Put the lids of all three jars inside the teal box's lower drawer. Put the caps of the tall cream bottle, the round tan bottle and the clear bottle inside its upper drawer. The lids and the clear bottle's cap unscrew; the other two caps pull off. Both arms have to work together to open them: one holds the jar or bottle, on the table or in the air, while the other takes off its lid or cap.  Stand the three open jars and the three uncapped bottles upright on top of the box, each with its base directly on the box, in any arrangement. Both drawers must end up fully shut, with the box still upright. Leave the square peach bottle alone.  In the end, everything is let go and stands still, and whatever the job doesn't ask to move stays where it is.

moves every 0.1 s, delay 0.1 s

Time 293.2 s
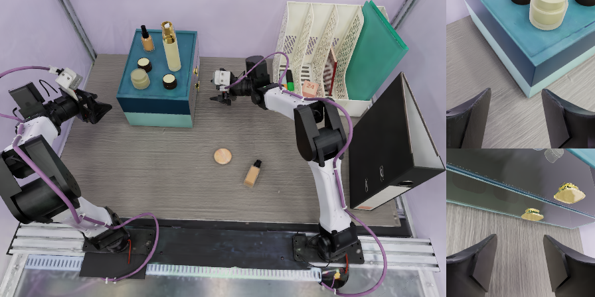C561 R490688415407528522504449586059 L409669387557525578581501441060

hold
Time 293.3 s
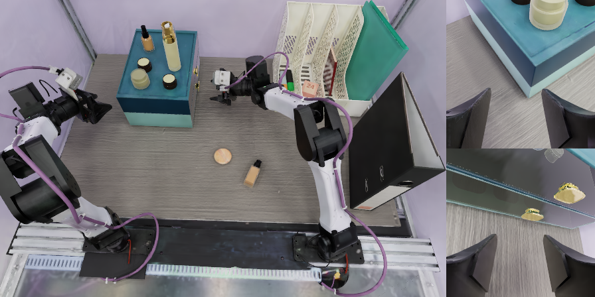C561 R490688415407528522504449586059 L409669387557525578581501441060

done
